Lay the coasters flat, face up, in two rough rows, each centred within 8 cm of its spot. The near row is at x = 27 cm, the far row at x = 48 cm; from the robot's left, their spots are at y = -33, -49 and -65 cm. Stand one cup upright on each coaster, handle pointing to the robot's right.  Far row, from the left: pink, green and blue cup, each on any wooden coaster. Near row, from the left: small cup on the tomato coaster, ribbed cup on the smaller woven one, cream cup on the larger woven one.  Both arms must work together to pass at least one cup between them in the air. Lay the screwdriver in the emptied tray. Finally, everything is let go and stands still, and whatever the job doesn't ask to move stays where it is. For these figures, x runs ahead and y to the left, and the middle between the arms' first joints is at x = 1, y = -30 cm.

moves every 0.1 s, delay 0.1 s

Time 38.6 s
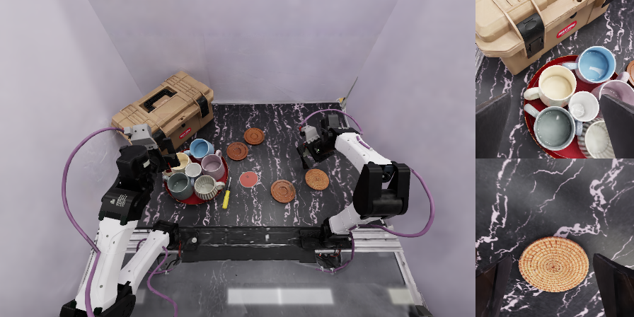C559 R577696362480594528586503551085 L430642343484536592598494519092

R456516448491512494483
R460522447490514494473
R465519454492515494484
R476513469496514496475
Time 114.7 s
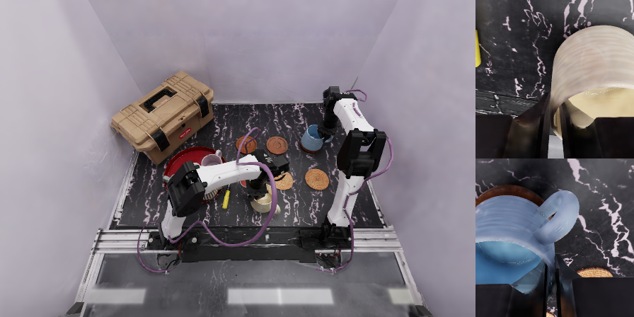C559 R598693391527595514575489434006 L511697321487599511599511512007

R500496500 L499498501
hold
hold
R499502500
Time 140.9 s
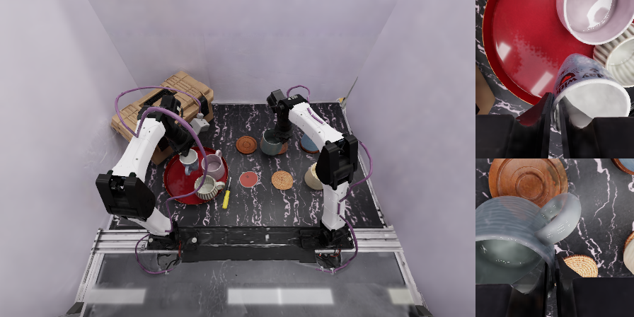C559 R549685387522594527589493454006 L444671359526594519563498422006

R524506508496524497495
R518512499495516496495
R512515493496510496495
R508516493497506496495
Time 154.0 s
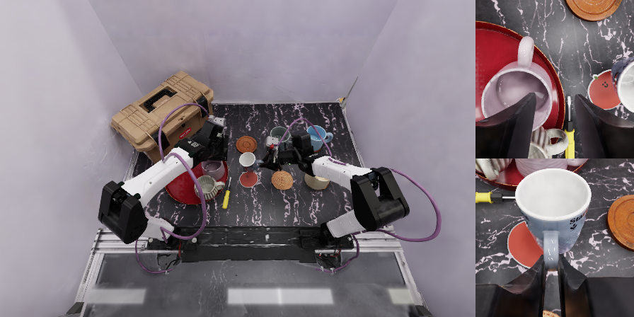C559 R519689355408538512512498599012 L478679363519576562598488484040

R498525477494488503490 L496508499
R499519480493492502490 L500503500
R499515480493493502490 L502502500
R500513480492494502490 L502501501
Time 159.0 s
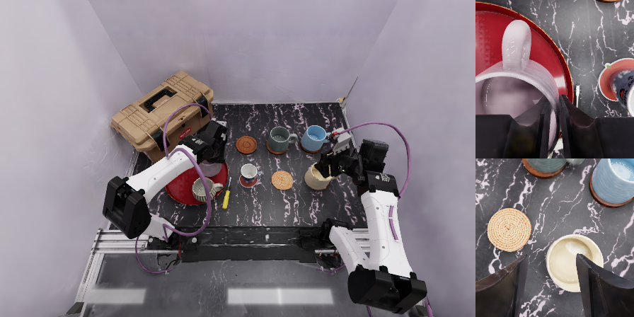C559 R579666346467558575592502540050 L477681360513583555599495486007

R559485486488543499500 L505468508508500495494
R547488487491534499500 L505468509509500495494
R529492490494521499500 L505470509508500495494
R517492492497513499500 L504478507506500496494
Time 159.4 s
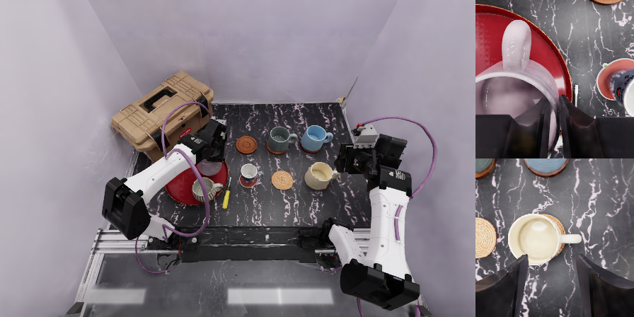C559 R596663344500567574600503498050 L477676361515580558599493485007

R509491494499507499500 L502489505504500498494
R507488496501505498500
R506487497502503498500 L499505500
R506487498502503498500 L500505500
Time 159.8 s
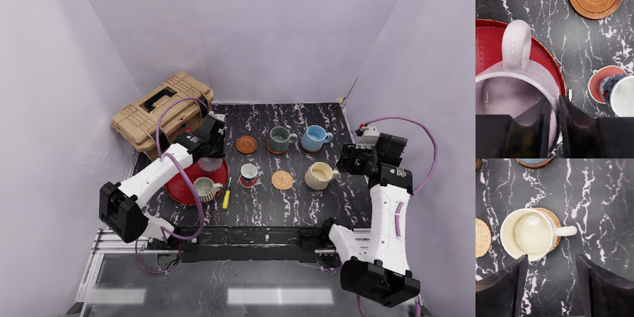C559 R597663343502569572600503494050 L478672362516578561598491485007

R504489499502502498500 L500505500
R502493499 L500505500
R501498498 L500505500
L500505500
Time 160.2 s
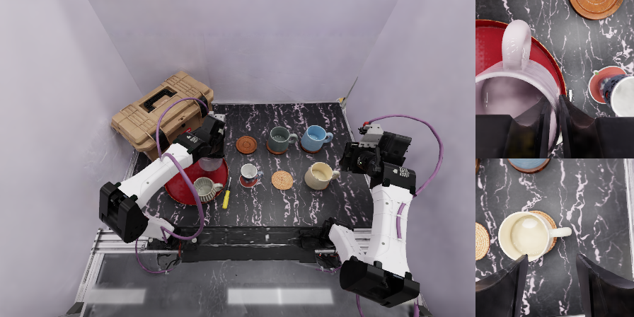C559 R598661343505568573600502492050 L478672362516577561598491485007

L500505500
L499505499
L500503499
L500502500
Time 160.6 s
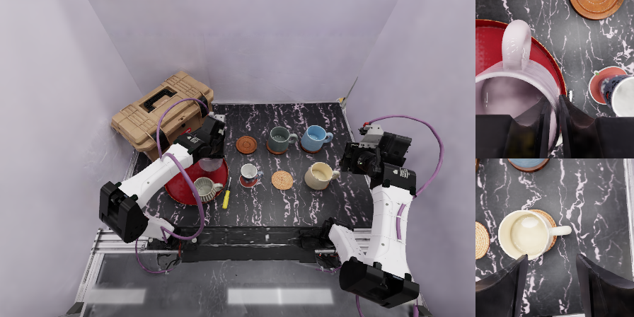C559 R598661342505568573600502491050 L478673362516577561599491485007

hold
hold
L506500505500504500494
L511499510501509499494
L520503515500518500494
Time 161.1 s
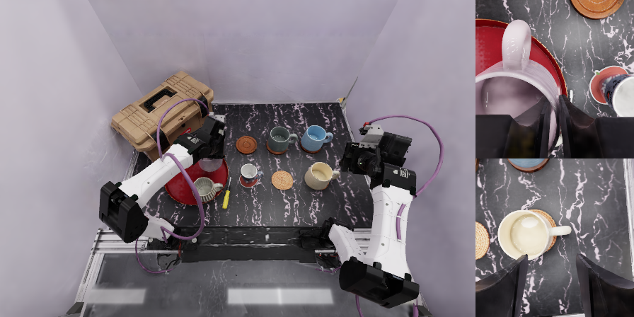C559 R598661342505568573600502491050 L478673362516578561598492484007

L527506518498527500494
L539506524497538500494
L546501531499545498494
L551498536500550496494
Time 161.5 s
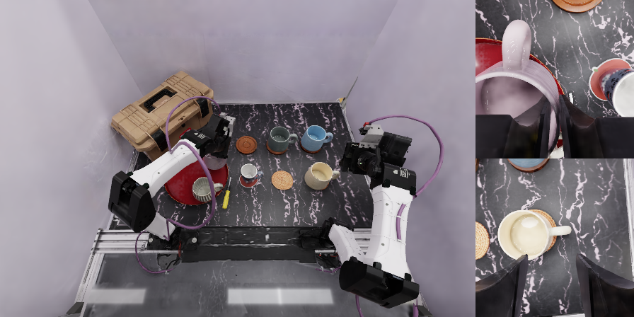C559 R598661342505568573600502491050 L484679366527581552592494462007

L554498534500554496494
L553499530499555496494
L550501524498556497494
L542502515497551498494
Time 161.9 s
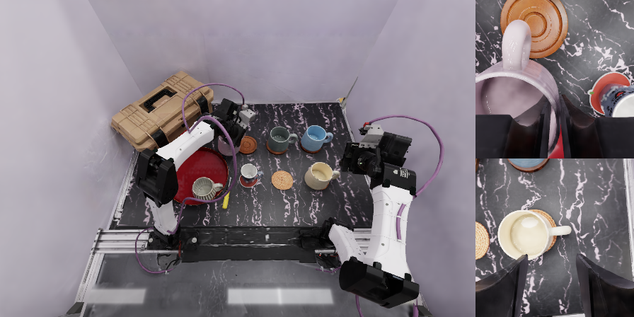C559 R598661342505568573600502491050 L501681381549581532561494421007

L534502508495546498494
L524504499494537498494
L518505493493531498494
L509511486492522498494
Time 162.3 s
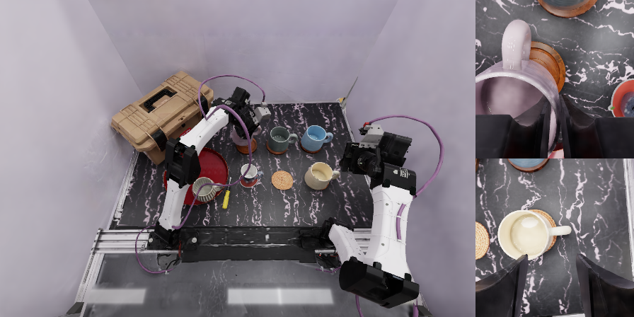C559 R598661342505568573600502491050 L511683389556581516532497405007

L505515483491516497494
L502516482492510496494
L503516484492507495494
L503512486493505495494
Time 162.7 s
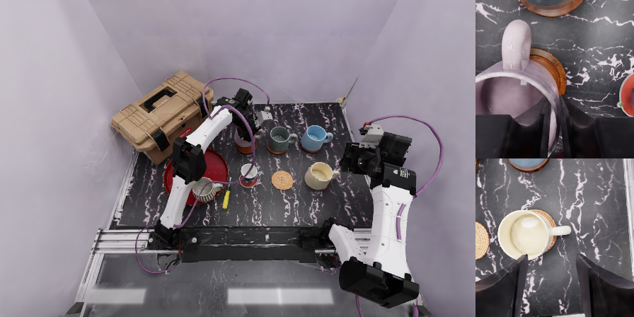C559 R598661342505568573600502491050 L511691388555583506519494402007

L505499490495503494494
L507490494497503492494
L507488494497503492494
L506489492496503493494
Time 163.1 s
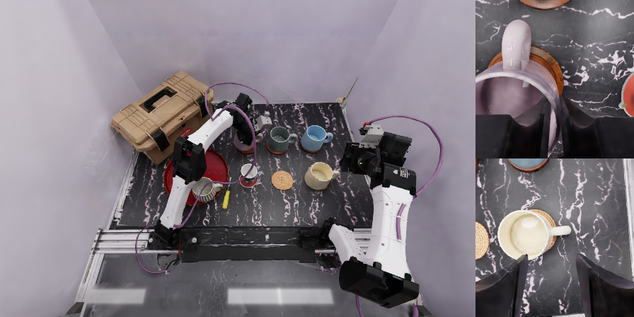C559 R598661342505568573600501491050 L511693388554584505518494402007

L505490490495503493494
L505490491495502494494
L503491492496502495494
L501492493497501496494
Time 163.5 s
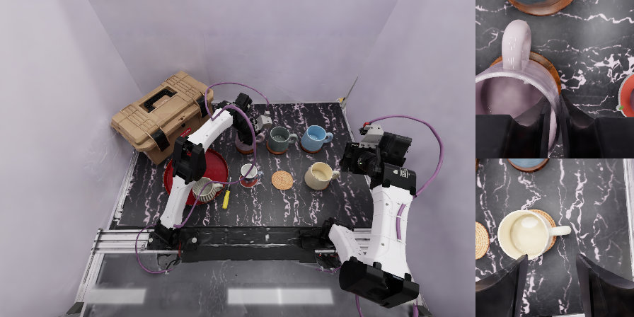C559 R598661342505568573600501491050 L513693387557582503517492402007

L500493496498501497494
L500493497
L499494498
L500494499
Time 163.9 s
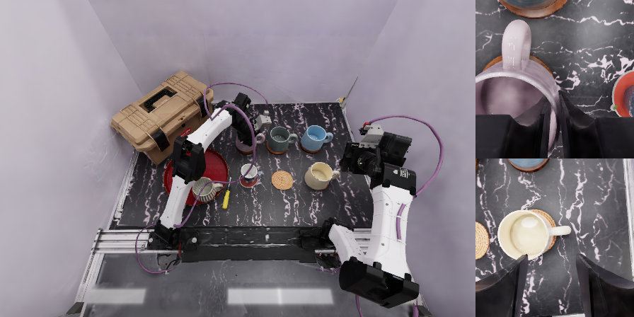C559 R598661342505568573600501491050 L513692386559580500516488402007

L500494500
L500495500
L501495501
L501495501
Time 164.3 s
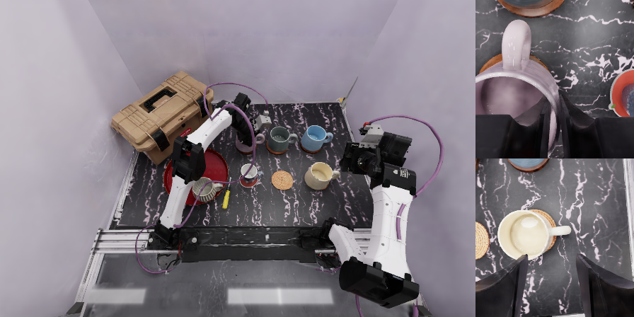C559 R598661342505568573600501491050 L513692385559580499516488402007

L501498501
hold
hold
hold
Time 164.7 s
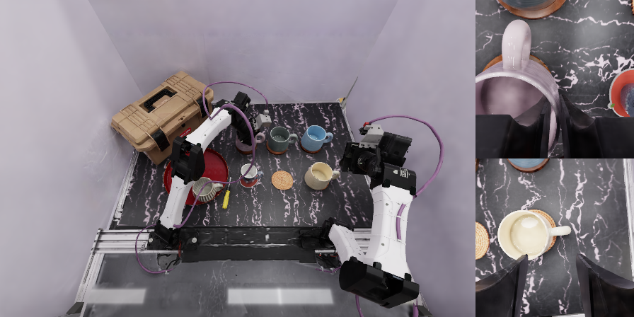C559 R598660342505568573600501491050 L513690385560580500515489402007

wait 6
L501505502
L502509503
L502513504
L502516504
L501520503
L501524501
L500523499498500502494
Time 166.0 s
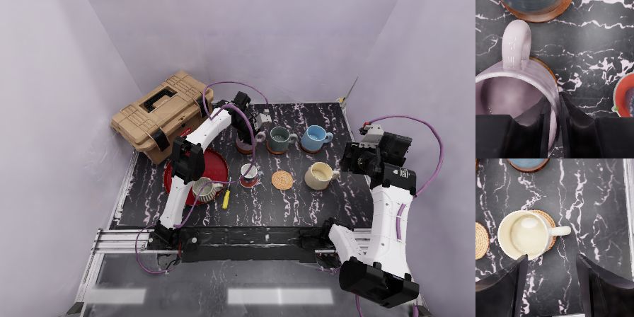C559 R598660342505568573600501491050 L513691386561579501515490402007

L499518500
L499514501499499502514
L499513501
L499514500498499502505
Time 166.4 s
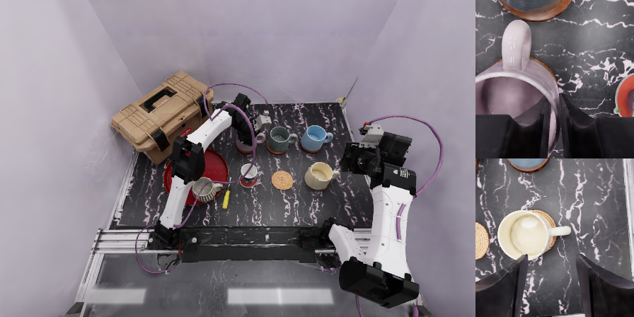C559 R598660342505568573600501491050 L514693387561579502515491402013

L497516497497499503494
L495515496496499503524
L495515495496499503529
L495508496497499503521
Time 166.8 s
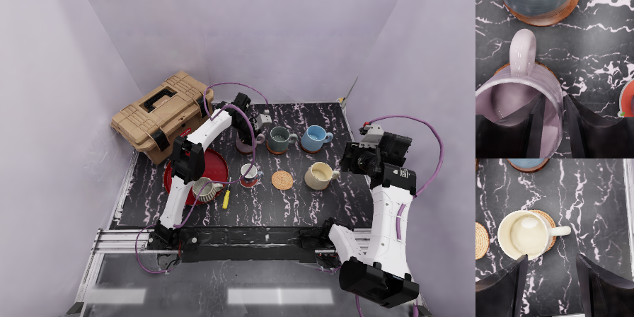C559 R598660342505568573600501491050 L514692388562578503515492401041

L495501495497499502500
L495484497499499501500
L495468498501499499500
L496455499503499498500
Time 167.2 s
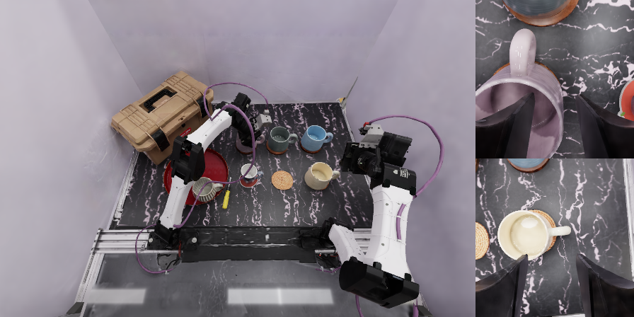C559 R598660342505568573600501491050 L514691388562578503515492401042

L495450499504499497500
L493454498505498497500
L492460498506496496500
L486472491504493497500
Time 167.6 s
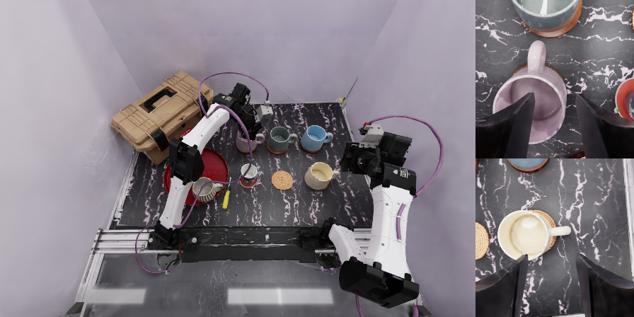C559 R598660342505568573600501491050 L515678389565575509515499401042

L481484486502489498500
L467502468496484501500
L457512457491479504500
L447520444488475506500
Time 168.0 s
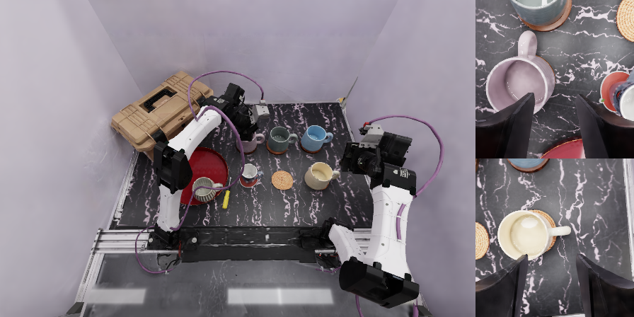C559 R598660342505568573600501491050 L509672380566574514521500402042

L443519440487473506500
L442520439487471506500
L442520439486470506500
L444521442487470505500
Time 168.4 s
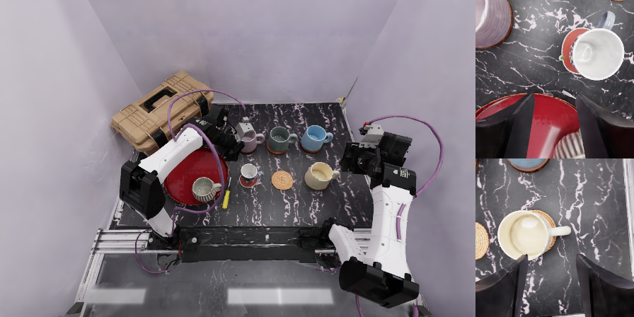C559 R598660342505568573600501491050 L492676358558579518541490409042

L445523443486470505500
L450522449487472504500
L455521454488474504500
L465520464488479504500
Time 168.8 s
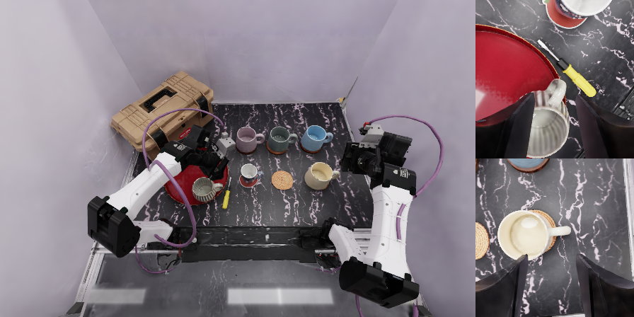C559 R598660342505568573600501491050 L477678339553581525561484422042

L471520471488483505500
L481518482489488505500
L486518489490491505500
L490517493491494505500
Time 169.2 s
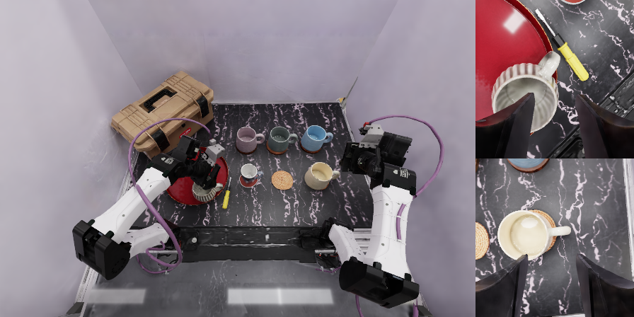C559 R598660342505568573600501491050 L471679332550582528570481431042

L491516495492495505500
L491515495493495505500
L491515495493495505500
L492514496493496505500
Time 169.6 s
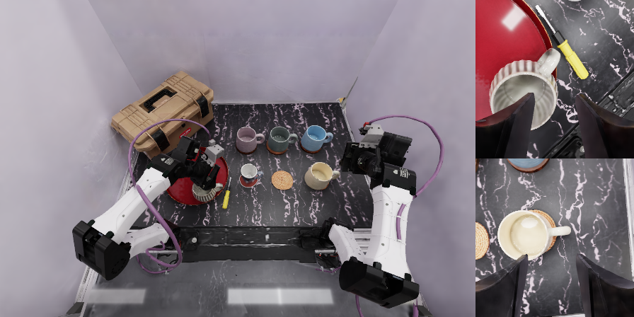C559 R598660342505568573600501491050 L471680331549583528571480433042

L494511497495497504500
L497507499497499502500
L499502499
hold
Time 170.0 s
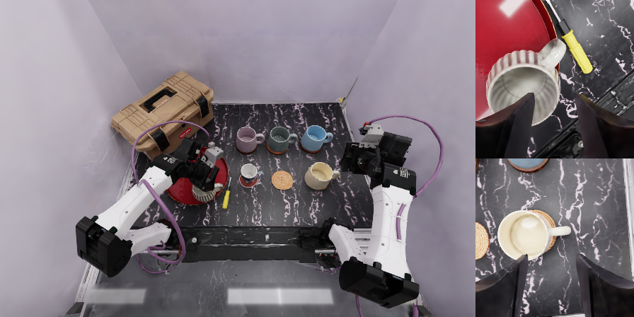C559 R598660342505568573600501491050 L469684330545586524574480436042

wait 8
L499500498
L498502495502501499500
L497508492503501498500
L497513491504502497500
L502519496504502497500
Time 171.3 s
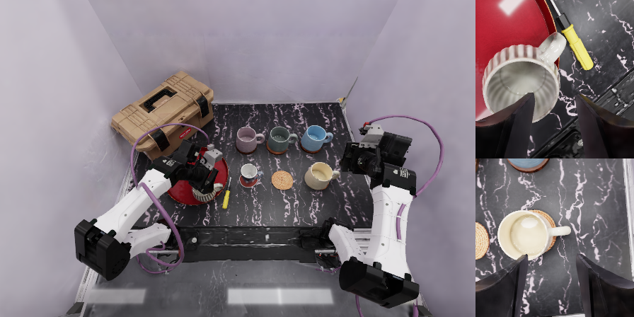C559 R598660342505568573600501491050 L467686328545586524574480436042

L508522502504502497500
L511525505504501497500
L512525505504501497500
L512519505504501498500
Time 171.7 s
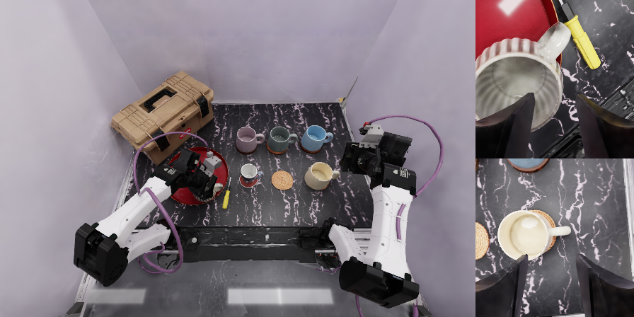C559 R598660342505568573600501491050 L467695326545586524574479436042

L510514506504500498500
L508506508504500498486
L506504508503499499486
L505501506502499499489
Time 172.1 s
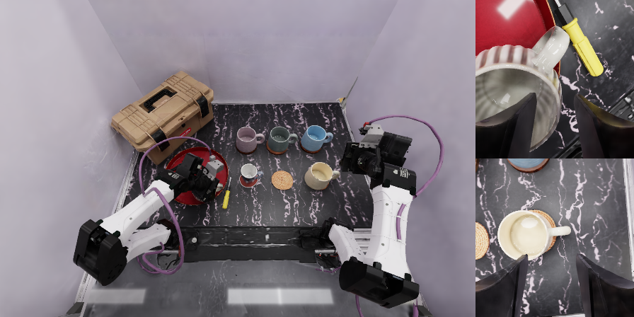C559 R598660342505568573600501491050 L468698326547585525573479435034

L504500505
L503501504502500500482
L503501503502500500482
L503501503501500500484
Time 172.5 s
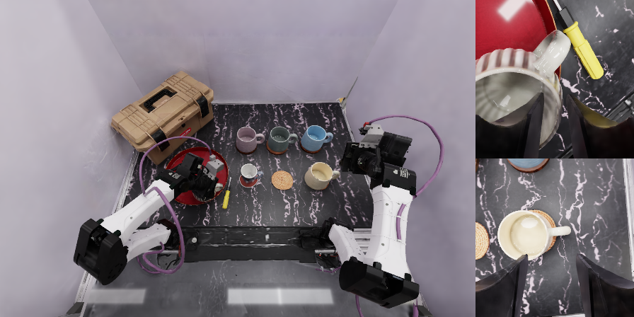C559 R598660342505568573600501491050 L469698326547584526573479435017

L502501503501500500495
L502501503501500501491
L501501503501500501493
L501497503502500501495
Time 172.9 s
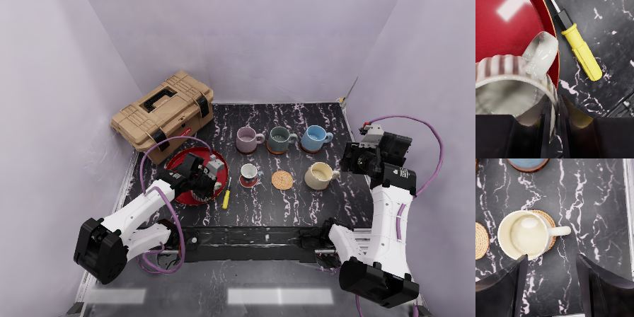C559 R598660342505568573600501491050 L469698326547584526573479435006

L500494503501500500495
L500486503501500500495
L500477503
L500470503
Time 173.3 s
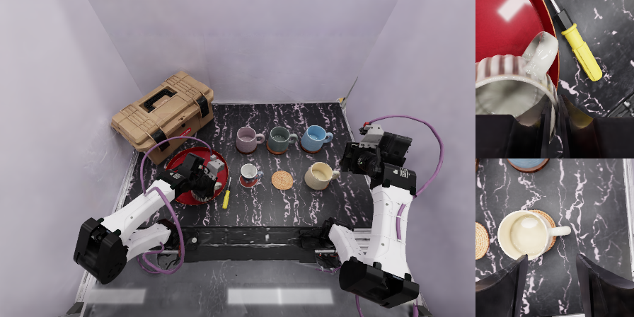C559 R598660342505568573600501491050 L469698326547585526573479435006

L501462505
L503463507504500498495
L503467506504500498495
L502476504503500498495
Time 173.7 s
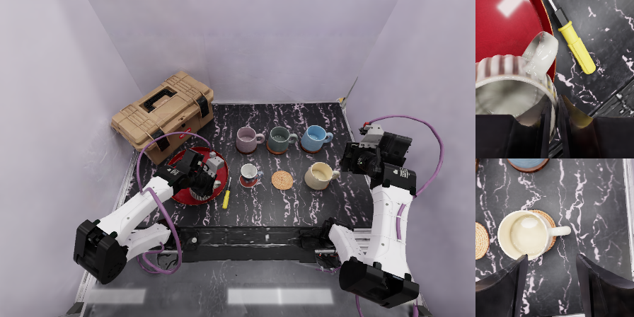C559 R598660342505568573600501491050 L469692326545586525574479436006

L502480504503500498495
L503481505504500498495
L504481507504500497495
L504480508505500497495
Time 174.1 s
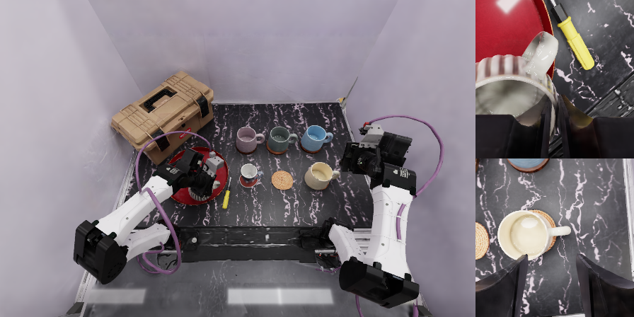C559 R598660342505568573600501491050 L468692325544587523574479436006

L505480508505500497495
L505482508505500497495
L503489505504500498495
L501495501
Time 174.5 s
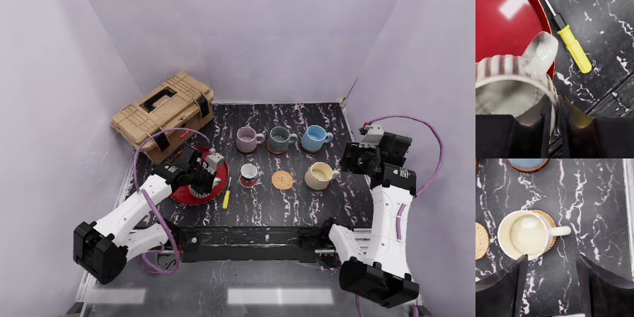C559 R598660342505568573600501491050 L470687327546585526574480435006

hold
hold
hold
hold
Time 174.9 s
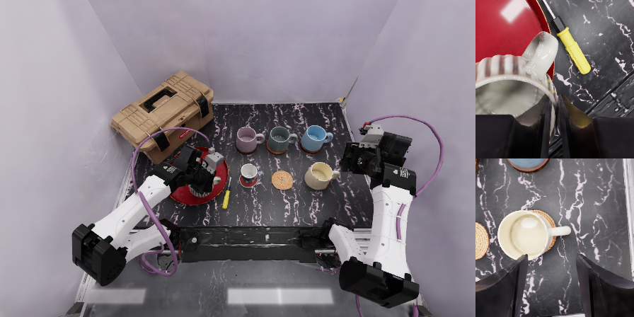C559 R598660342505568573600501491050 L470687327546584527573481435006

L505496500500501500495
L509490501
L520477503499502500495
L529466506498502499495
L542458508497503500495
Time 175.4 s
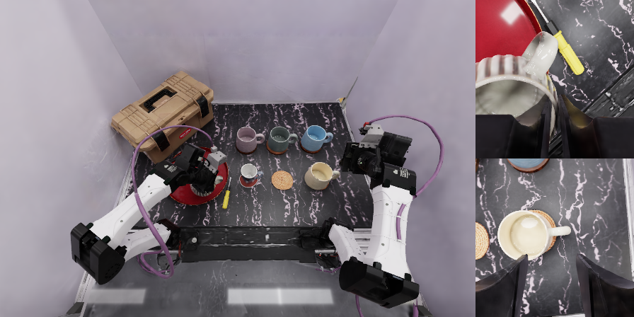C559 R598660342505568573600501491050 L475680328548584526571481432006

L550455508496503500495
L561467507495503502495
L568481508494503502495
L573497509493503503495
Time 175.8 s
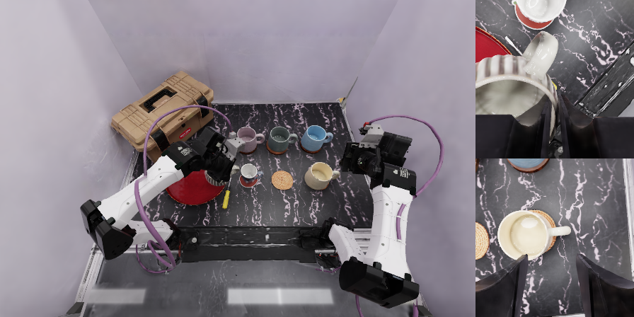C559 R598660342505568573600501491050 L491667331551583523566479428006

L574506510493502504495
L576507512494502503495
L577505513495503502495
L577508512496504501495
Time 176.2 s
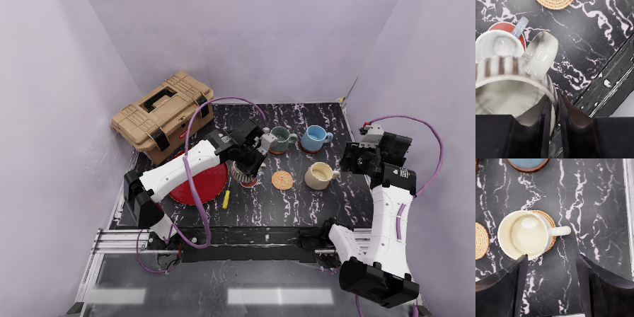C559 R598660342505568573600501491050 L517667334550585515562477425006

L576514512496504501495
L567529509496504502495
L560542507495504503495
L545548504495503504495
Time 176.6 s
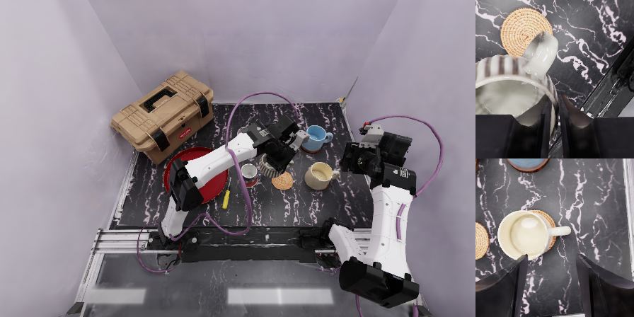C559 R598660342505568573600501491050 L543670339552585511557475421006

L535547503495503504495
L521541501496502502495
L513533500497501501495
L507526499
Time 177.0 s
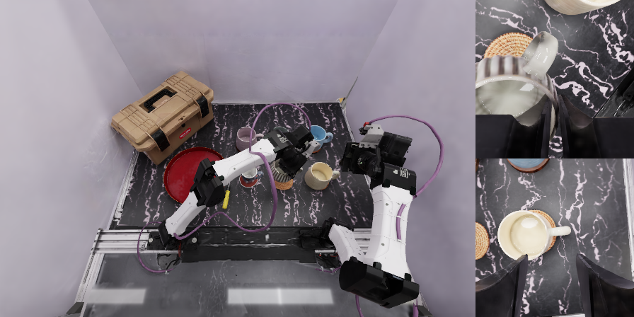C559 R598660342505568573600501491050 L553685340548587506556475421006

L506526499
L504523498
L503516498
L504507499
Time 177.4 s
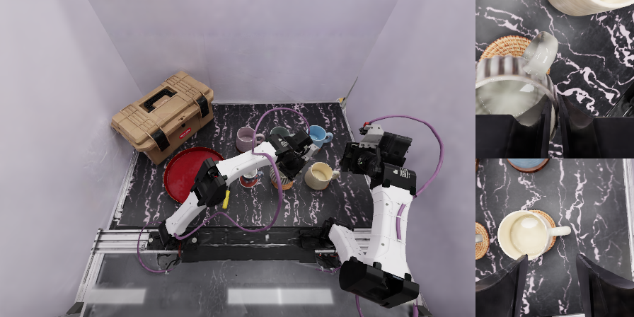C559 R598660342505568573600501491050 L554691340547588506556475421006

L504505499
L502506498
L501506497
L500506497
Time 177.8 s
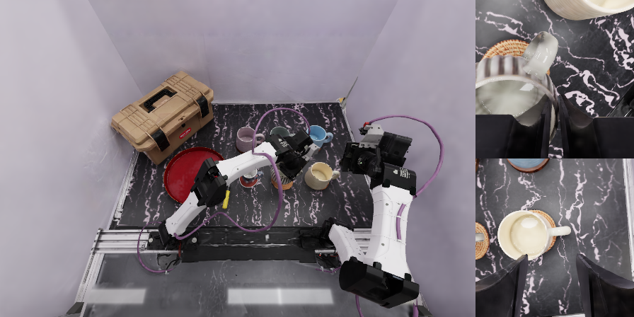C559 R598660342505568573600501491050 L555691340549587506556475421006

L500504497
hold
hold
hold
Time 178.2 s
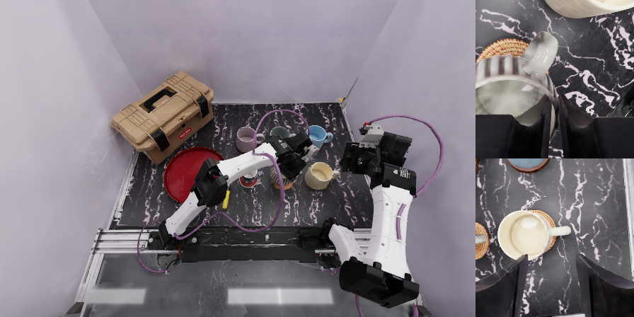C559 R598660342505568573600501491050 L555692340549587505556473421006

hold
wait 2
L500503500500500499495
L501507500
L502510501499500499495
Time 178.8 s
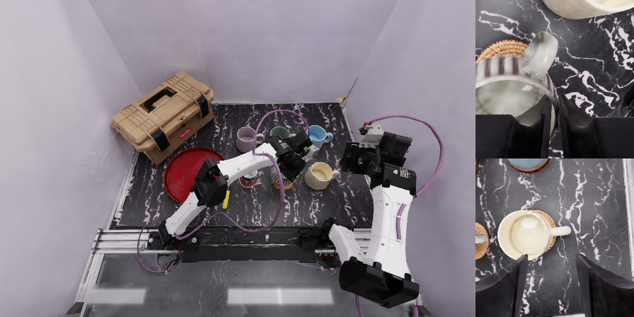C559 R598660342505568573600501491050 L555694339549587504555473421006

L503507502
L505505503500500497495
L504509503
L501508502
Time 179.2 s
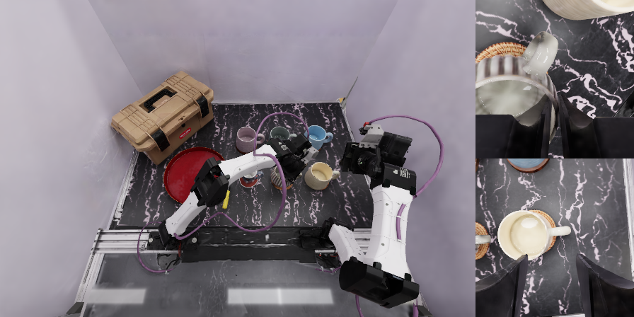C559 R598660342505568573600501491050 L555697339550587504555472421006

L500504502
L499504502500500500514
L498504501
L498504501500500500506
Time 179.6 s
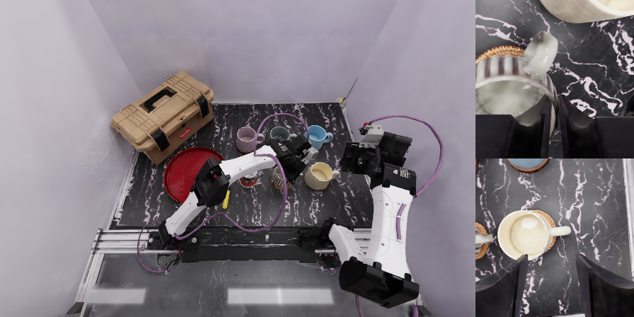C559 R598660342505568573600501491050 L556696340551586504554472421018

L496505500499500501495
L495504499499500502525
L496500500499500501529
L496491502500500501521
